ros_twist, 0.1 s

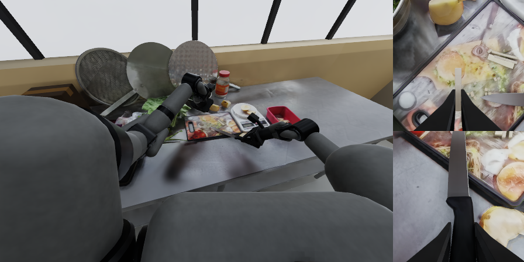R 477 -185 33, 30 64 -71, 77 -60 -21, 25. L 629 5 102, 43 -31 -85, -58 -82 0, 6. Base. Camera 64 60 523, 69 0 -72, -1 -100 0

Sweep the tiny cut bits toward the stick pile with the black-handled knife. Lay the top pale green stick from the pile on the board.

right_twist: {linear: {x: 0.000, y: 0.000, z: 0.000}, angular: {x: 0.00, y: 0.00, z: 0.00}}
right_gripper: {position: 0.000}
left_twist: {linear: {x: 0.000, y: 0.000, z: 0.000}, angular: {x: 0.00, y: 0.00, z: 0.00}}
left_gripper: {position: 0.004}
cmd_vel: {linear: {x: 0.023, y: -0.013}, angular: {z: 0.00}}
